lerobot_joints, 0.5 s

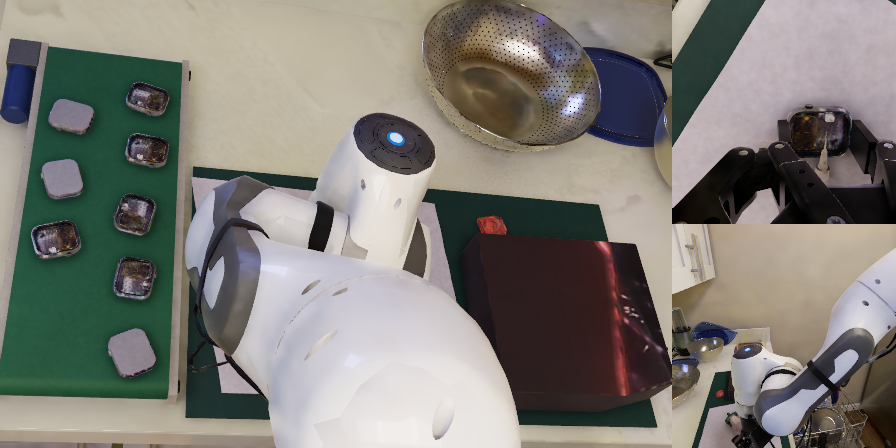R joints 53 16 11 -122 -5 139 37, 518 -247 20, 0 1 -100, 85 52 1, 46. Camera 145 -9 859, 49 -30 -82, -16 -96 25
{"j1.pos": 53.1, "j2.pos": 15.9, "j3.pos": 11.3, "j4.pos": -122.5, "j5.pos": -5.3, "j6.pos": 139.4, "j7.pos": 37.5, "grip.pos": 53}

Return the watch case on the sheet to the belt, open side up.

{"j1.pos": 53.7, "j2.pos": 9.4, "j3.pos": 13.5, "j4.pos": -129.6, "j5.pos": -4.2, "j6.pos": 139.9, "j7.pos": 39.8, "grip.pos": 8}
